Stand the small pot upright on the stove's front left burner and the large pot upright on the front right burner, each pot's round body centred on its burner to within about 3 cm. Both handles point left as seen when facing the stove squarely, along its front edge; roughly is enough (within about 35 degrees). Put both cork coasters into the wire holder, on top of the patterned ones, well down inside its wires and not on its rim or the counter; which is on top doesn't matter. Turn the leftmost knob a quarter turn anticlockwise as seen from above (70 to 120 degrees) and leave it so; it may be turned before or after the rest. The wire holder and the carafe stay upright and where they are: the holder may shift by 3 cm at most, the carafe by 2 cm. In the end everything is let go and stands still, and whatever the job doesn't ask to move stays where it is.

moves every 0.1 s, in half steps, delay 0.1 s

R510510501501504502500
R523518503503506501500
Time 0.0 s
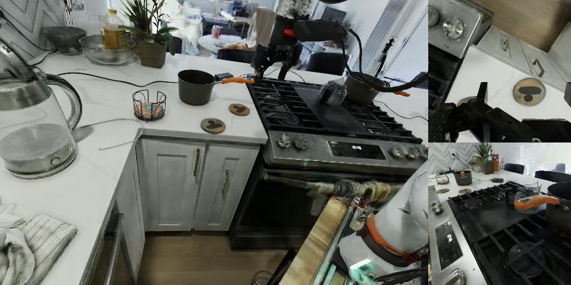C538 R549554398501600508414505449084e643489318

R555546508506516503460
R585568512511526508460
R622594516517536509461
R646612514522542511471
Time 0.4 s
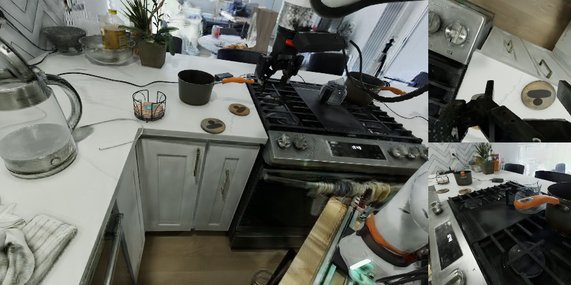C538 R555561400501600509410504456067e646489315

R655624514525544511480
R655632511525546511489
R637628510523542512500
R617622512522540511500
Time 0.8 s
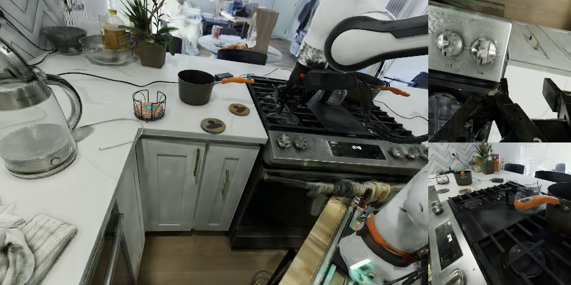C538 R575580404500599517403504477042e654492305

R583592508518530508500
R557566507515522506500
R531532506512512505500
R516510505509508504500
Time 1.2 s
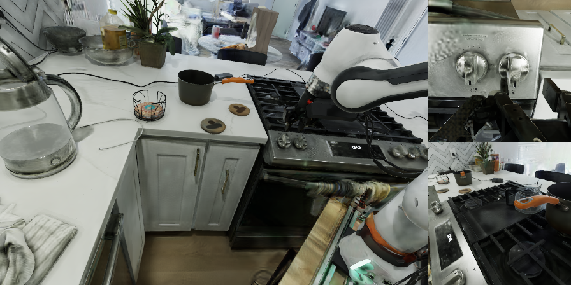C538 R587595405499597523400501492042e655494299

R509496504508504502500
R507492505507502501500
R507492505506502499500
R507494505506502499500
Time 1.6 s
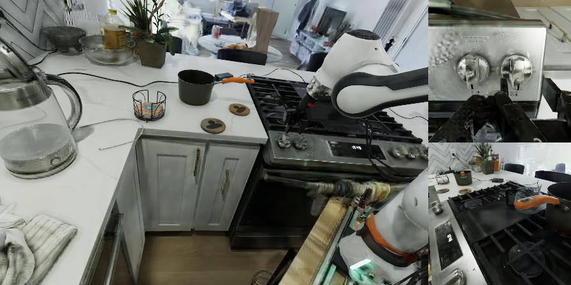C538 R588596405498597525400500494042e656494298

R508496502
R505498502
hold
hold
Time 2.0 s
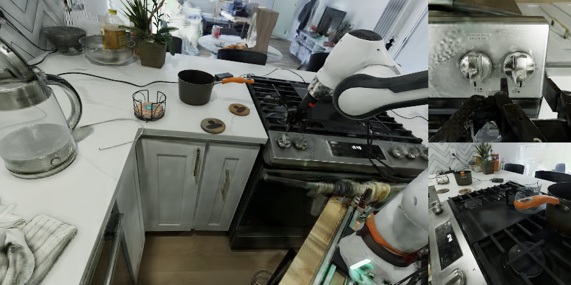C538 R589596405499596527400500495042e656494297

hold
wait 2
R498506501
R497512504
R498528508
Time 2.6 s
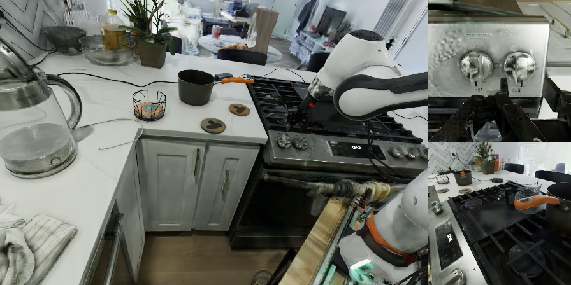C538 R589596405499596527400500495042e656494296

R498544513
R495560516
R495568519
R494562517
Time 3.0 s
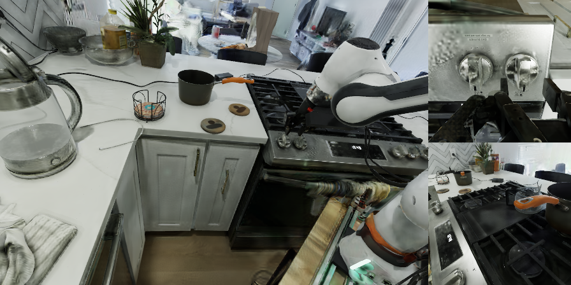C538 R589601407498596528400500495042e654493298

R493554516
R493538513
R494526510
R495516507497500499460
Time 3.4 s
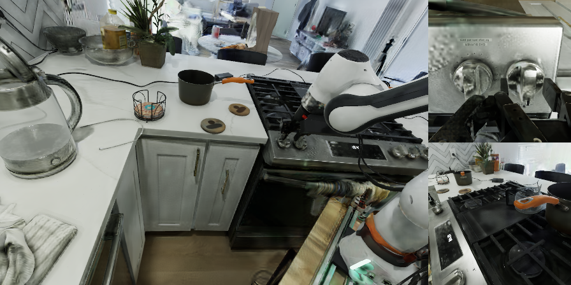C538 R589608408499596528400500495042e650491304

R494508506497500499460
R494504506498500501461
R494504506498500501471
R501504506498494497480
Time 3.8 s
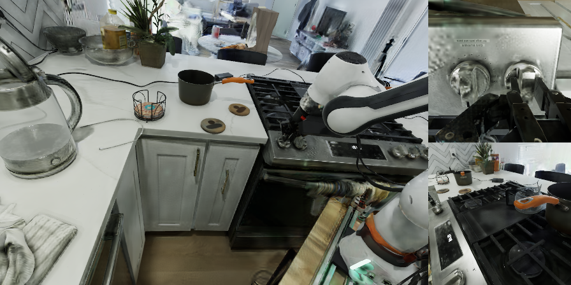C538 R588608408498596528400500494018e649491305

R506504506497486495485
R506504506498464488485
R506504506497444483485
R504504507498424476490
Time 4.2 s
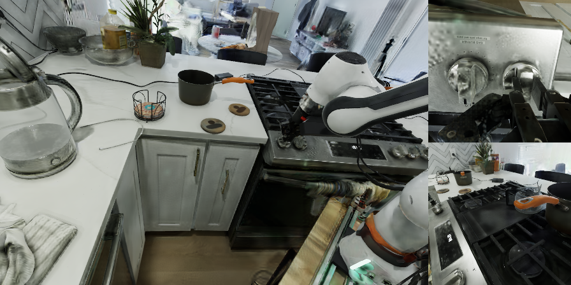C538 R588608408498596528401503485015e649491305

R504504507497412474490
R503504505498404471490
R503504505497400470490
R503504505498398469490
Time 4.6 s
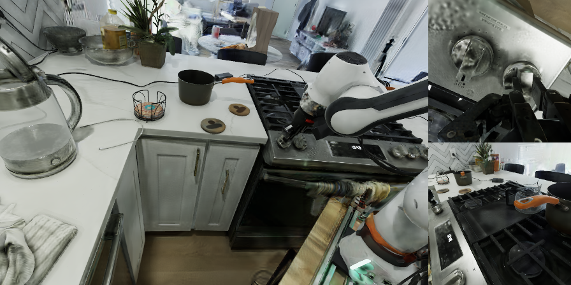C538 R588608408498596529417514446015e652491307

R503506505497396467490
R500506504497396467490
R500506504497396467490
R500506504497404470490
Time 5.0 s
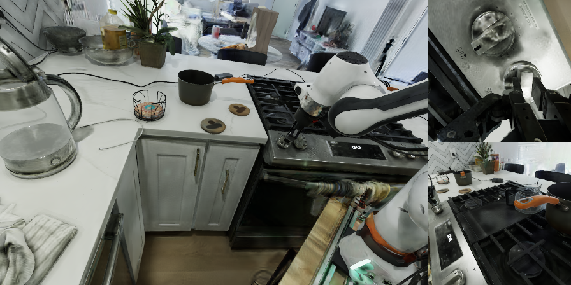C538 R588608409498596529458525413015e656491310

R499506503498412471490
R499506503496432477490
R501506502497450483490
R500506500496468489527
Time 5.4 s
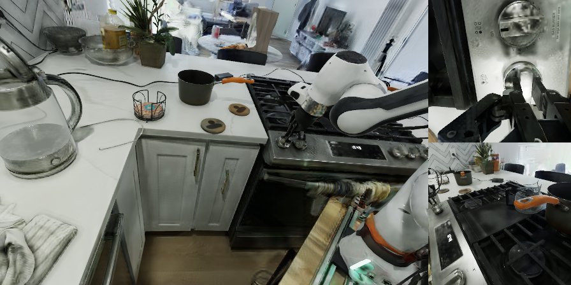C538 R588608409498596529499529404015e658491312

R500506500496482493527
R500506500497490495526
R497504499497492495517
R496500500496494497509e508500518
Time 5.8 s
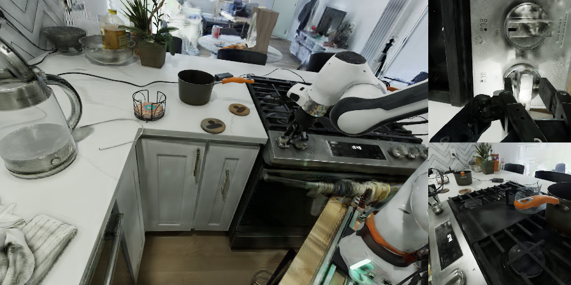C538 R589609409498596528508528404037e659491313

R496500500496494497500e510500517
R496498500
R497498502
hold
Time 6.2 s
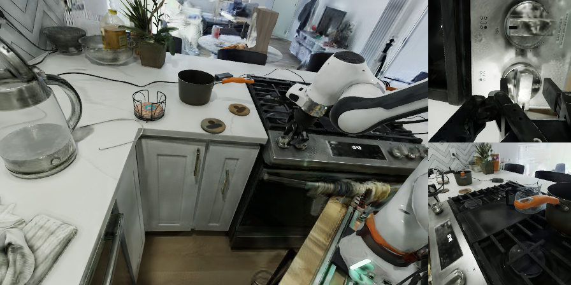C538 R588609409498596527510527404042e660491315

hold
hold
hold
hold
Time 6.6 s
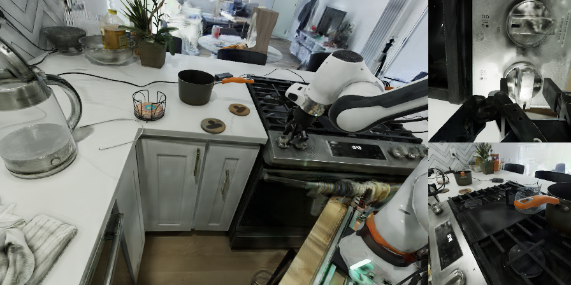C538 R588609409499596527511527404042e660491316

hold
R501492497
R502484495
R489466492501506502500
R476450490500512504500
R441440494500530512512
R411438497498546517512
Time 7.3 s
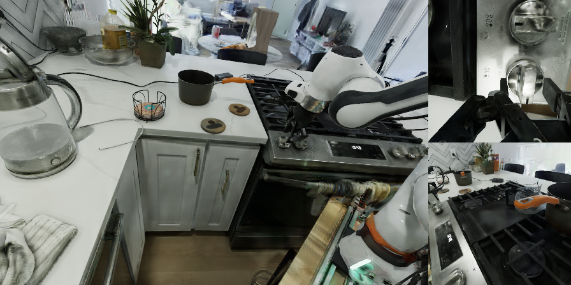C538 R587605410500596527508527404044e660491316

R378454507497566523509
R355474520493580525500
R340496530491590526500
R332510540490594526500
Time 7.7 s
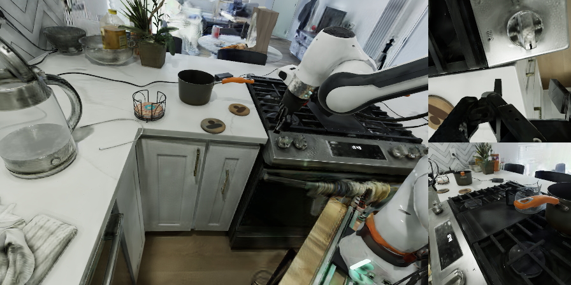C538 R571597411496596527475526407054e654490318

R329518546490596526500
R328520549491598528500
R329522555491598528500
R330524557491596528500
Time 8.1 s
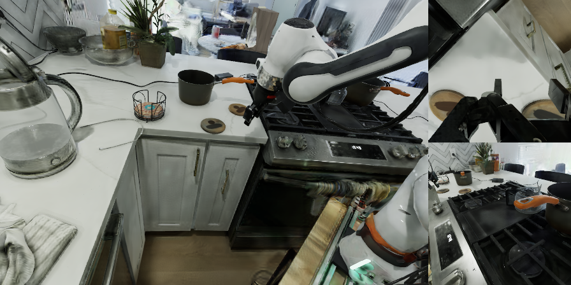C538 R547597416496596526433517428054e636489330

R342526557491586526500
R354526555490578524500
R388524545492556518500
R416520534493540513500
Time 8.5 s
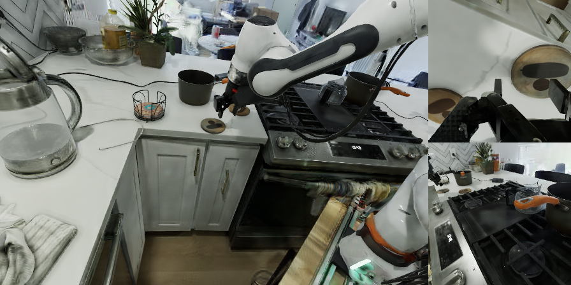C538 R526600424494596527408505460054e620493341

R448512518495524507500
R471504505496516505500
R485500497495510503500
R493496492497508502500
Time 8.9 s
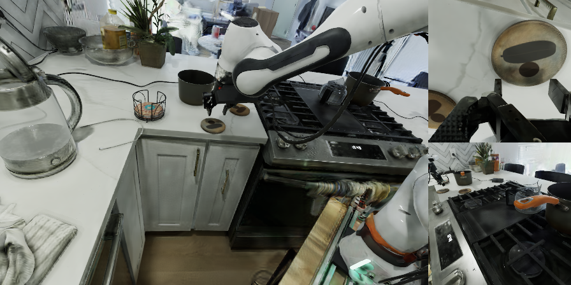C538 R518602428494596526404502471054e613497346

R495498491497506502500
R495498491497506502500
R495500491497504502500
R496500493
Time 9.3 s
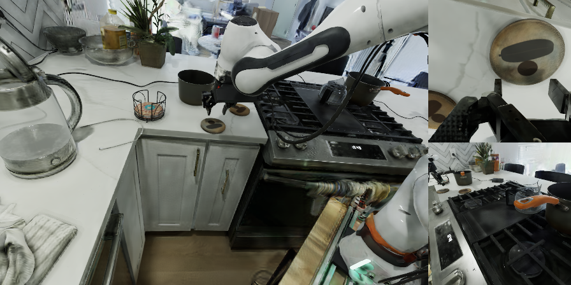C538 R518602428494596526404501473054e613497346

R498500497
hold
hold
hold
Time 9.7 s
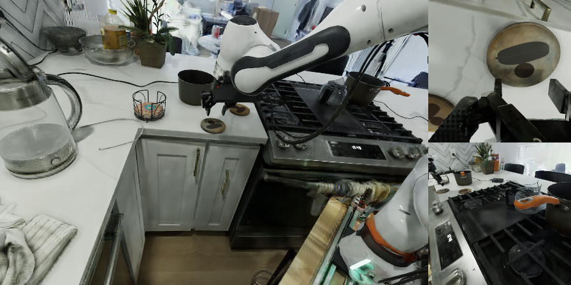C538 R517602427494597525403501474054e613497346

hold
hold
hold
hold
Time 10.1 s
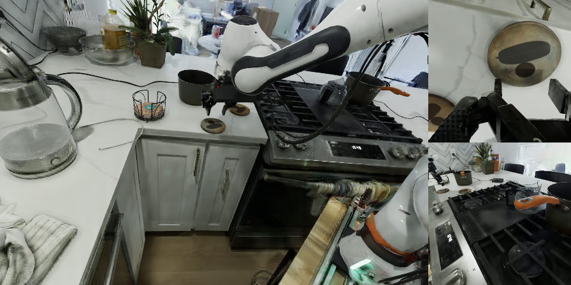C538 R517602427494597525403500474054e613497346

R498504505
R495508512
R490518531
R483526547
R476536564
R471544574
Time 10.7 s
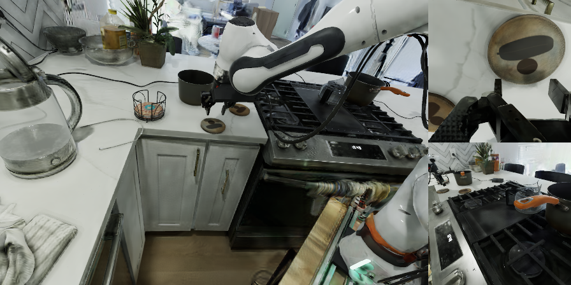C538 R517604431494597525403501475054e611499349

R471548567
R473548559
R479540537
R484532521502494503500
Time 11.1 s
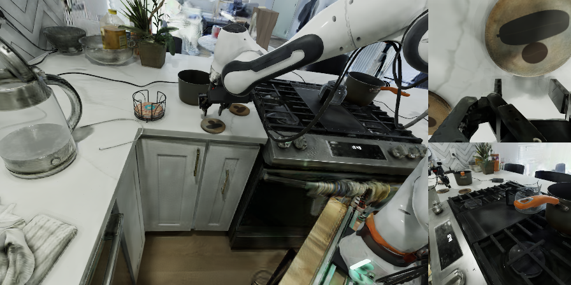C538 R515610439495597524403501476054e606504354

R489522501502494503500
R495512491504496503500
R499504482504496503500
R503502473504496503500
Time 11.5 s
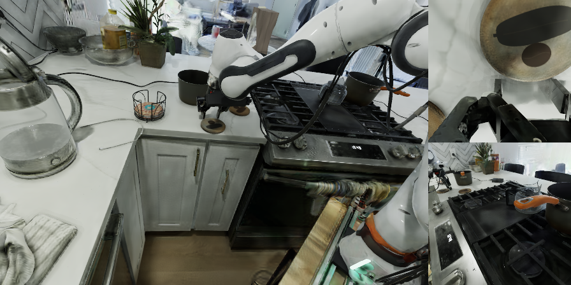C538 R513614439495597523403501475054e604506356

R507500468505496504500
R512496464505498504500
R516494463
R518494462
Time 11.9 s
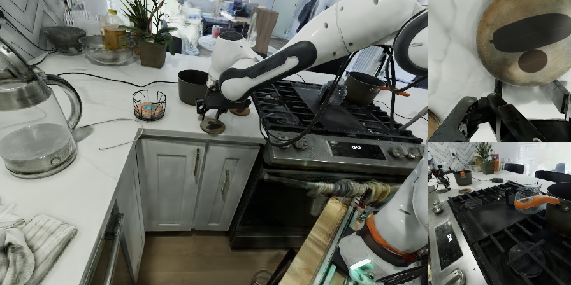C538 R513615436495597523403501474054e604505355

R517494470
R516494475
R515484482505498502500
R514474488507496501500
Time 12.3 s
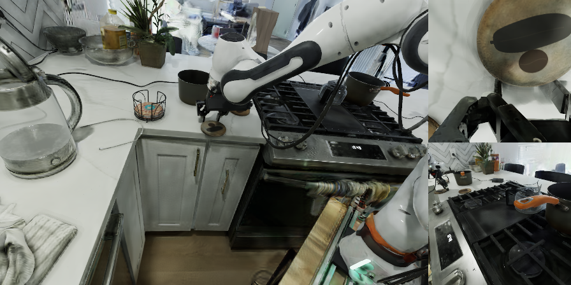C538 R513615433495597523403501474054e605503353

R514450480517486493500
R518432471525476484500
R525418451538460469500
R532412434548448459500
